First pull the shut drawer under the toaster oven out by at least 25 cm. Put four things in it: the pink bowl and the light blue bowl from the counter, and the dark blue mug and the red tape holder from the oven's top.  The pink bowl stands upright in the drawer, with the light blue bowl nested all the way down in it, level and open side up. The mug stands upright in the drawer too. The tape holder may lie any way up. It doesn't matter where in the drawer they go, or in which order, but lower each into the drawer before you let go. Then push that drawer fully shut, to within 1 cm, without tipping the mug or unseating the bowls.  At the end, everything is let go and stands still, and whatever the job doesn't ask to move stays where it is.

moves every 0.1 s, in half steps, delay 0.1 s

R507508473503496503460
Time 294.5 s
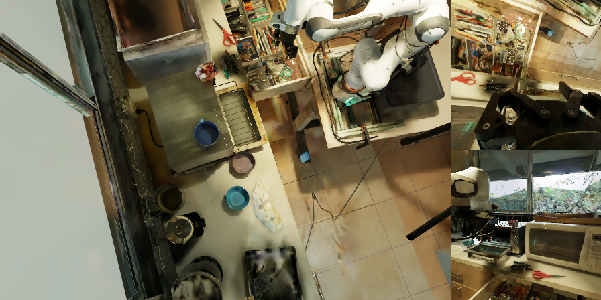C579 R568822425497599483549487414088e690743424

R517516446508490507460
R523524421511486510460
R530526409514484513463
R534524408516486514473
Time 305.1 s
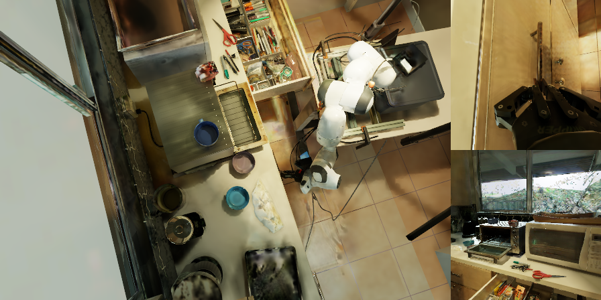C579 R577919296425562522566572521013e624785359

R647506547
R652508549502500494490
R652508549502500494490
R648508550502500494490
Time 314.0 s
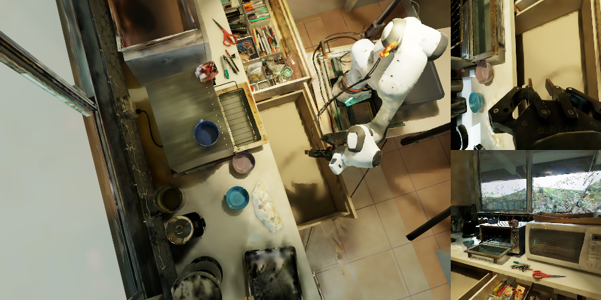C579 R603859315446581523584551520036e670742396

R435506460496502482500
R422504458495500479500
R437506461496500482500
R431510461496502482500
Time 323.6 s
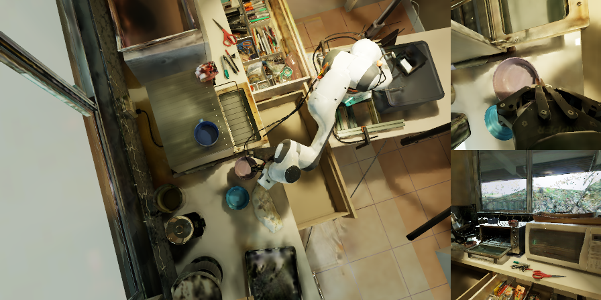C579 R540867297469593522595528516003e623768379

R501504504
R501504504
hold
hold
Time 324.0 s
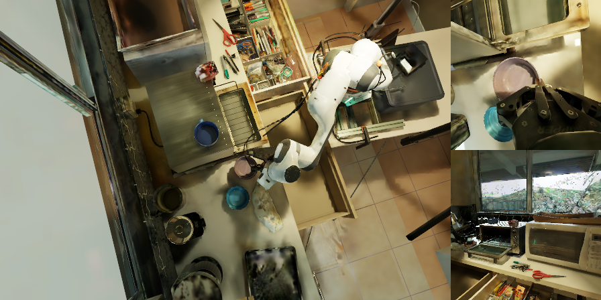C579 R540868298469593522595527516003e623768379

hold
hold
hold
hold
hold
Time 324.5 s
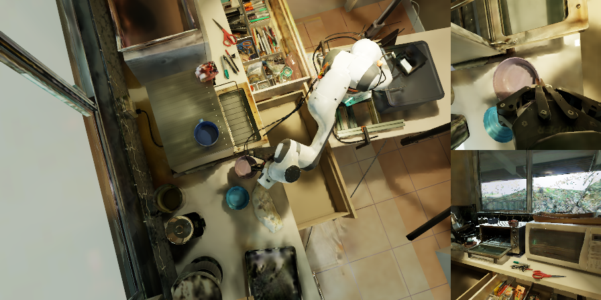C579 R541868298469592522595527517003e623767380

hold
R499502497
R513478500
R528452505
R552440508
R574436513500496500497
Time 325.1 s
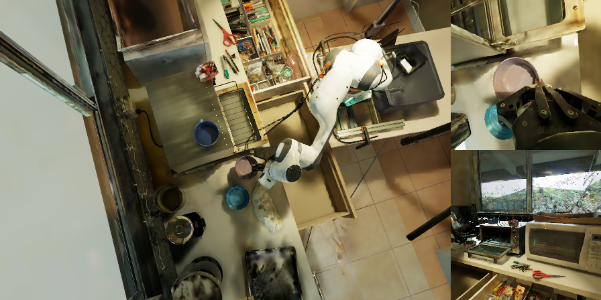C579 R542865298469593521595528516003e625765380

R590440515
R600460516503492499497
R603476515503492499497
R605490514502490501497
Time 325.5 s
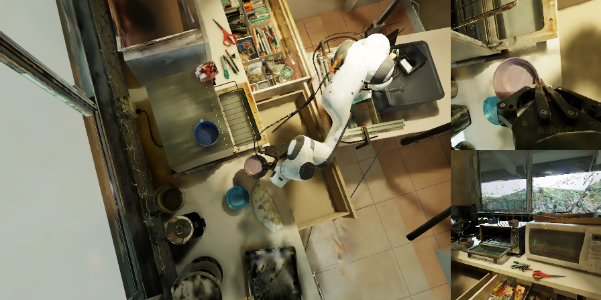C579 R552857298469593520595528517003e632759383

R577498510502494501497
R578498508499494502497
R581498505499494502497
R593496501497494501497
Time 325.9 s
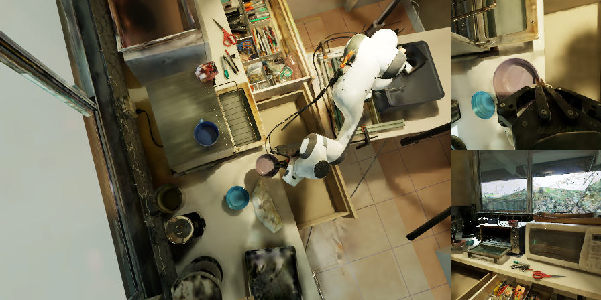C579 R566857300469593520594526523003e640753386

R576494501
R578492500499496504497
R583490499499494504497
R594492499499494504497
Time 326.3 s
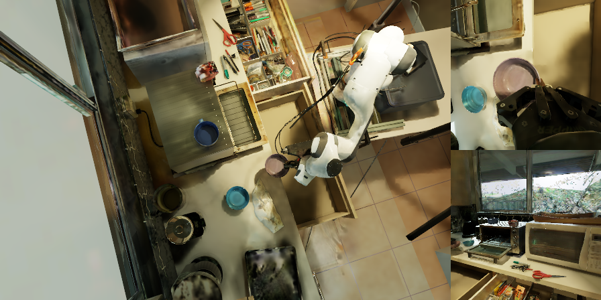C579 R577857300469593519593526525003e646749388

R575492497
R577496497499494504497
R582502497497492501497
R592508496497492501497
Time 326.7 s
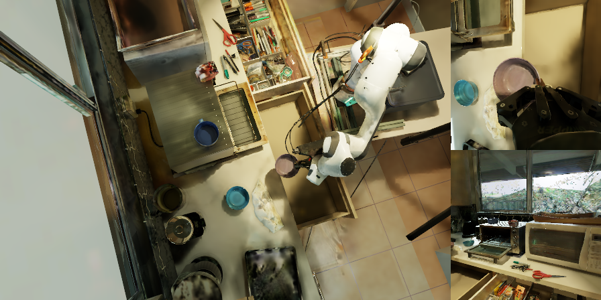C579 R590857301468593518592526529003e654746390

R573504496499494502497
R565522495499492504497
R560540493499490504497
R562558492497490503497
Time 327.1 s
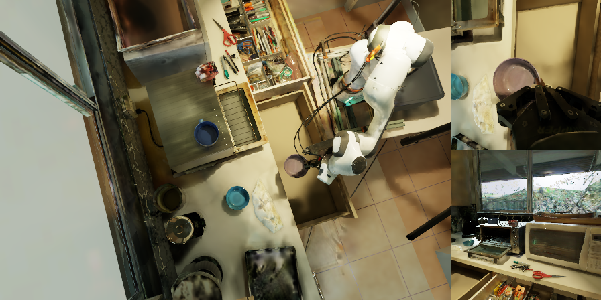C579 R601859301467593517591526533003e659745392

R546546491499492504497
R528556487499490504497
R515568482499490504497
R508586477499488504497
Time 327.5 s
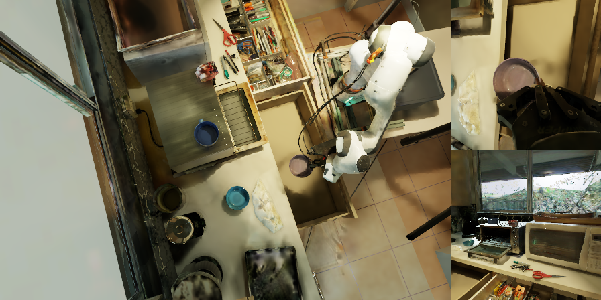C579 R608866303467593516590526536003e660745391

R506574477497492501497
R503582473498492499497
R497584471497492501497
R495594471497490501497
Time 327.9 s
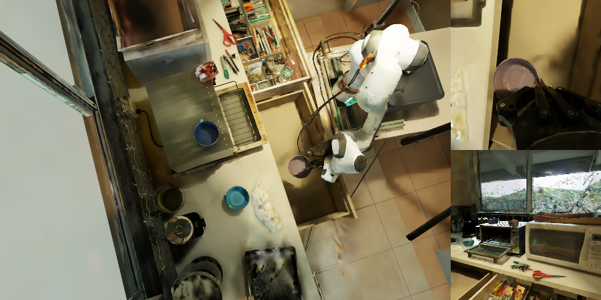C579 R608878303465593514588527540003e653747388

R500578470497492501497
R502582471496494499497
R499584468496494501497
R497592467496494501497
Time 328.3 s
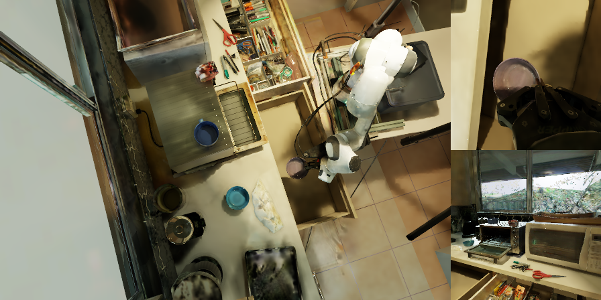C579 R608890304465593513586526543003e646752383

R497576465
R498580463
R495586460
R495596460
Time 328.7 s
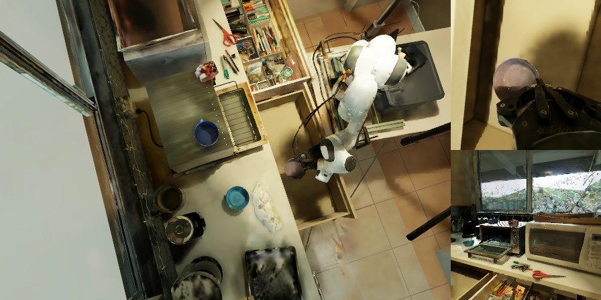C579 R608902304465593513586526545003e640757378

R497578461
R497582461
R496578458
R493576459
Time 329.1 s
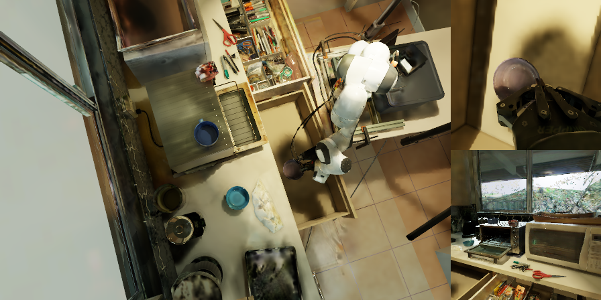C579 R608913304466593513586526545003e635763372

R495564460
R497558461
R496550463
R496544463
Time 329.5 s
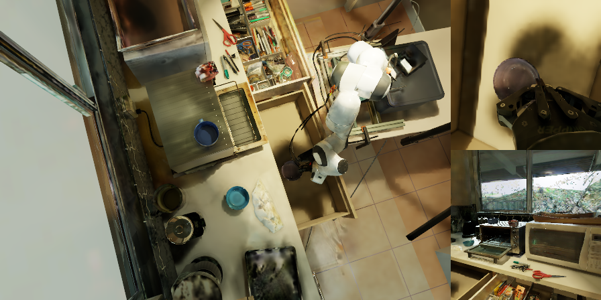C579 R608921304466593513586525545003e632768368

R495540465
R495534465
R495532465
R497530465
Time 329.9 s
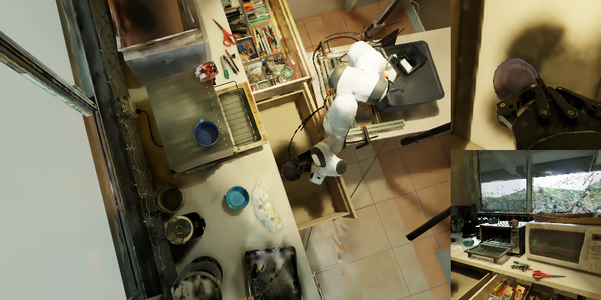C579 R608925304466593513586525545003e630771366

R497532465
R497532467
R497528467
R497522467
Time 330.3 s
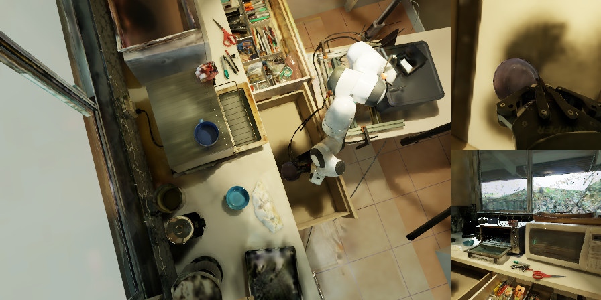C579 R608928304466593513586525545003e629773365

R497518467
R497514467
R497514467
R499512472497500503533
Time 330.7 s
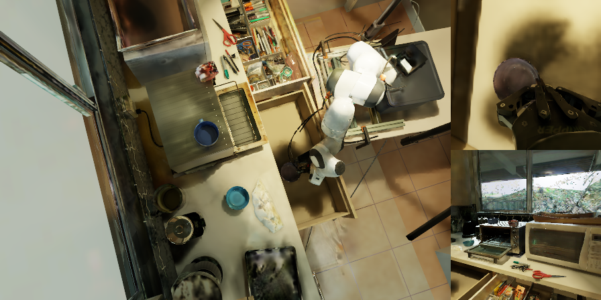C579 R608929303465593513586526545003e629774364

R500510481499500502533
R501506492499500502530
R498502499502500501520
R499498504502500501510
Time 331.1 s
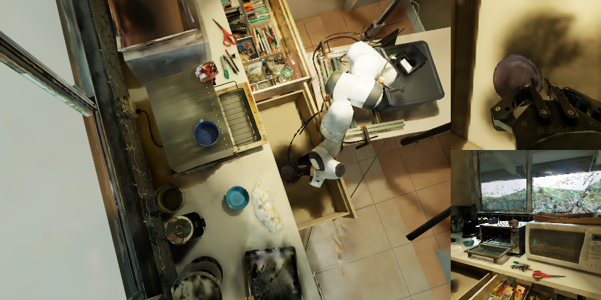C579 R608931299465593511585527544031e628777362

R498496506
R498494506
R500494506
R501494504
R501494504
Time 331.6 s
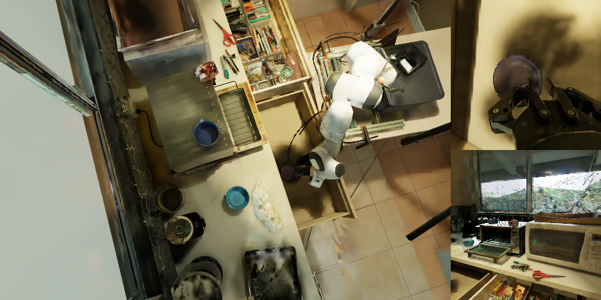C579 R608931299464593511585528544037e628777362

R501494503
R501496503
R499496504
R499496504
R499496504
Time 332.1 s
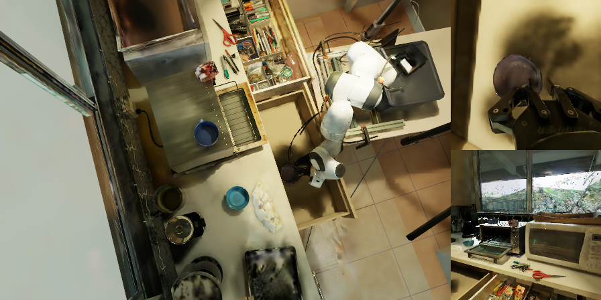C579 R608931299464593511585528544037e628777362

R501496503
R503496503
R503498503
R503498503
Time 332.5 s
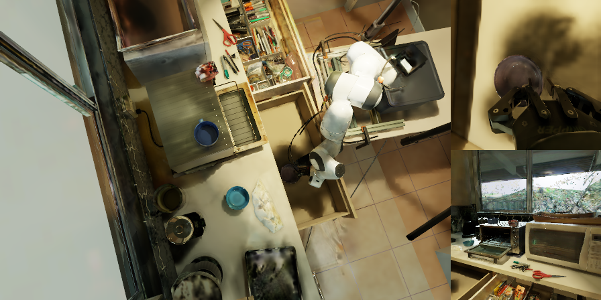C579 R607930299464593511585528544037e628777362

R502500505
R502500505
hold
hold
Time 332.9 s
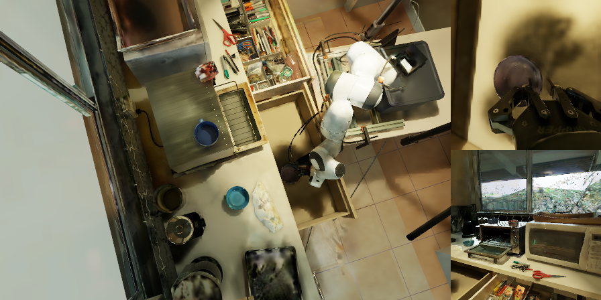C579 R608930299464593511585527545037e628776362

hold
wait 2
R505474498
R510448497
R510406495
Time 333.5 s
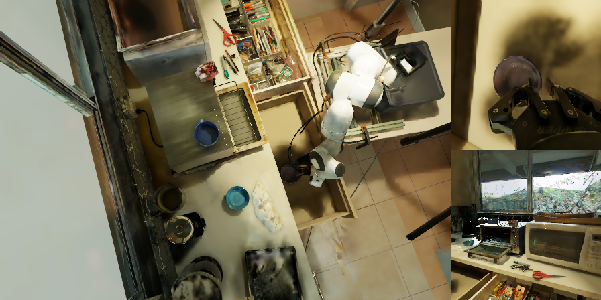C579 R608930300465593512585527545037e628776363

R510372497
R503350503
R497340508501494504500
R486340510501488504500
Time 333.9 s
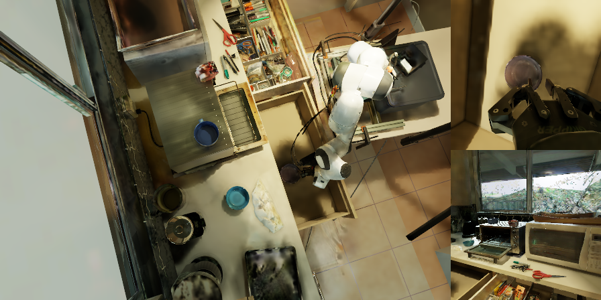C579 R609916297466593511586526544037e633767368

R479342512501482504500
R470346508501478503500
R464348506499474502500
R454354499499470502500
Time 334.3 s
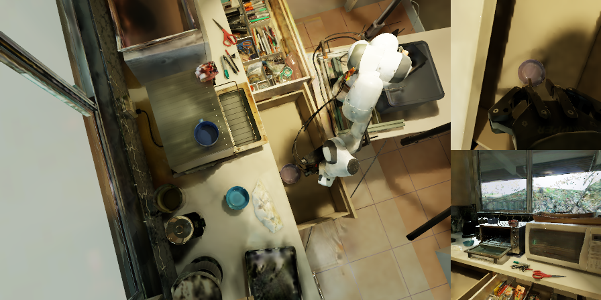C579 R607893297465593509582526550037e643754380

R443358493499468504500
R423372484499466504500
R409386475499464504500
R402418466497466501500
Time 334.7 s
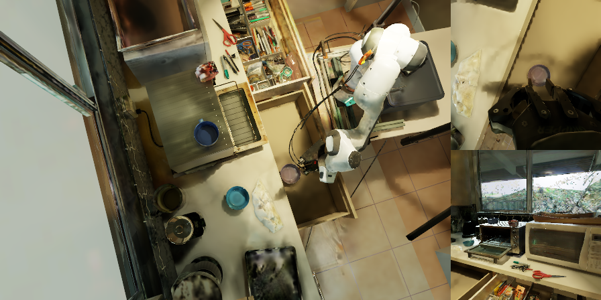C579 R597869297463593503572526564037e654746390

R401442455496470499500
R401464449494474498500
R427482453494482498500
R426496446493482495500
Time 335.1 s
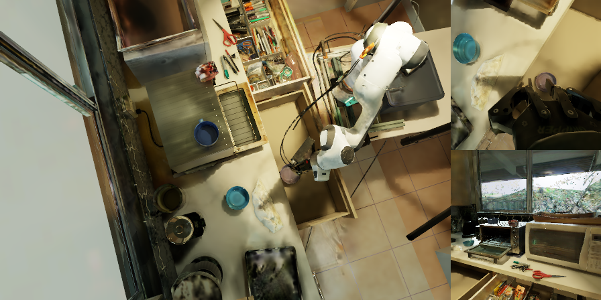C579 R584859296461592499562526574037e655746392

R419506442493482495500
R404506437493480495500
R420508444492486497500
R414512442492486497500
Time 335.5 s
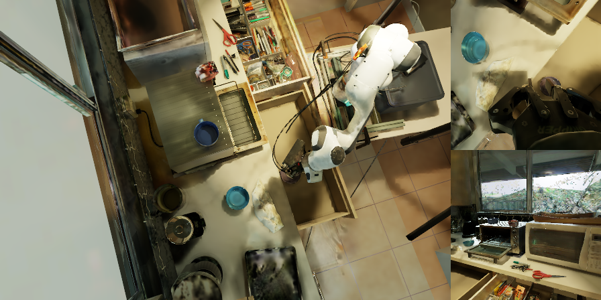C579 R575858293462593497555525579037e649748391

R409512440492484499500
R395512438494480500500
R411512446494484500500
R407514446494484500500
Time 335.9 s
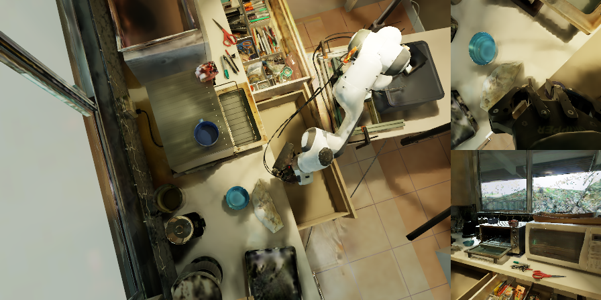C579 R565858289464593494550525583037e642751388

R401514444494484500500
R391514443493482502500
R409514451493486502500
R406516452496486501500
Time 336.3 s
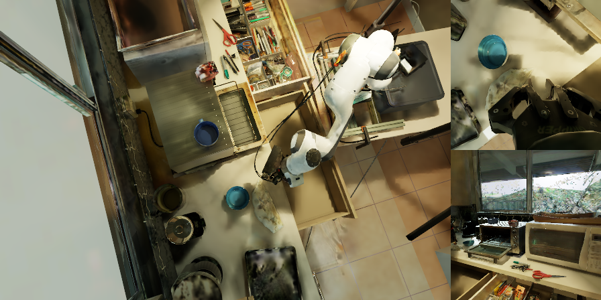C579 R554858285465593490543525587037e634756386

R401518449496484501500
R395516448496484501500
R410518456497488501500
R418520463498490499500
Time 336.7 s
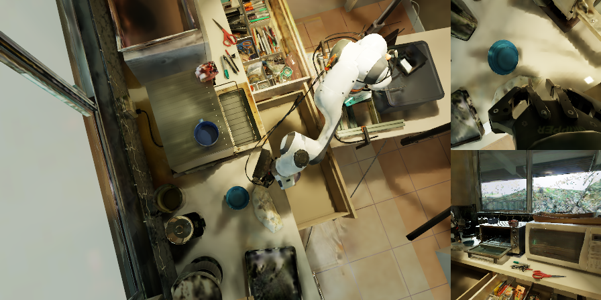C579 R543859281466593486536527590037e627761384

R427520466498492499500
R433516468498492499500
R438516470498494499500
R445516475
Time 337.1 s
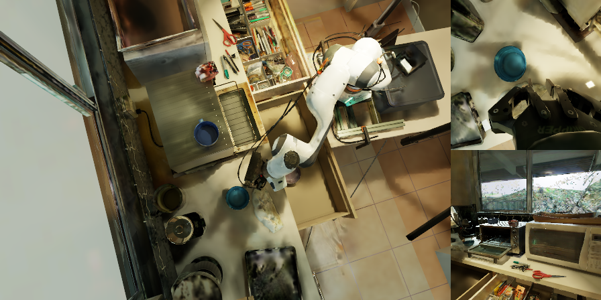C579 R535859278466593484531527591037e622767382

R454516475498496499500
R459516477
R461516478
R463516479499498497500
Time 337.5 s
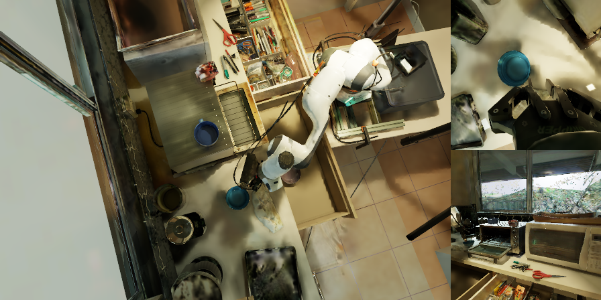C579 R531859276466592483528527592037e619770381

R466516477
R471518479
R479518480
R483518481
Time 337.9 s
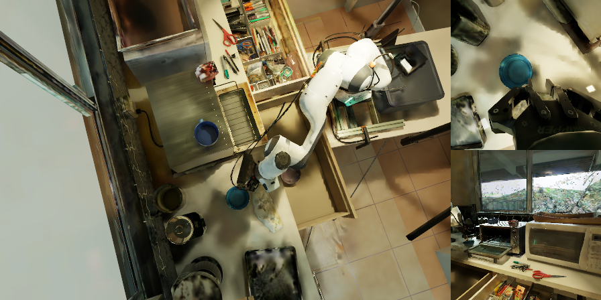C579 R528859276466593482527527592037e618772381

R487516483
R487514483
R486514485
R488514487
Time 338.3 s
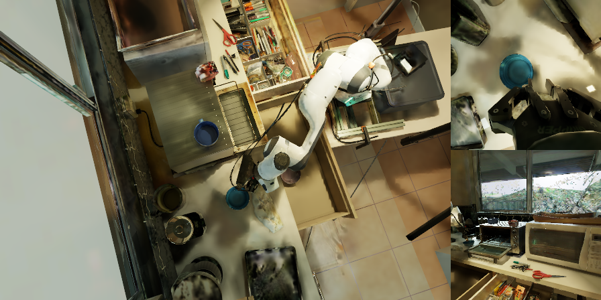C579 R527860275467593482527527592037e617773380

R489510490
R491504495
R496500499
R499496502
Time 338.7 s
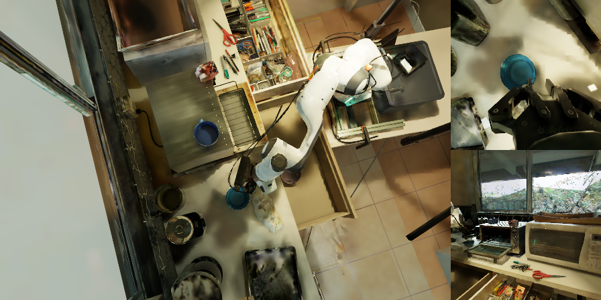C579 R526862273468593482528528592037e616776379

R501496503
R502496505
R502498505
R502498505
R502498505
R502498505
R502498505
R502498505
R493524502
R482550496
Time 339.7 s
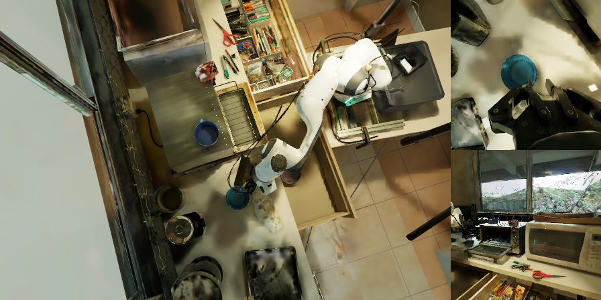C579 R526862273468593482528528592037e615776378

R476572490
R471584479
R471566475
R468554470494498504500
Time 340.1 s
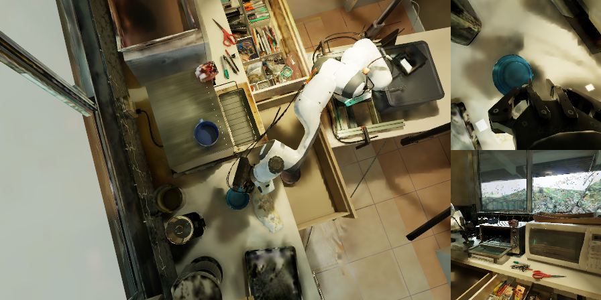C579 R525870275469594485529525593037e614779377

R466544471494498504500
R471528473494498504500
R474518476494498506500
R478512479494498506500
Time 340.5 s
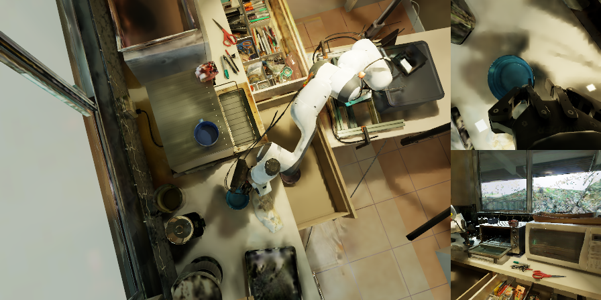C579 R523875273469594485529525593037e612783375

R481508481494498506500
R483508481496498505464
R483508483496498505464
R486510485497498503468
